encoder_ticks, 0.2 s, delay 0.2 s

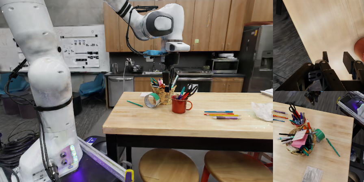R joints -23 -12 -10 -137 1 125 46, 395 -245 160, 0 3 -100, 98 20 0, 34. Camera -191 -515 323, 76 59 -26, 61 -79 -1
1791,1916,1938,492,2054,3474,2573,34

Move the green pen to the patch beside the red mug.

1815,1814,2012,369,2048,3510,2742,34
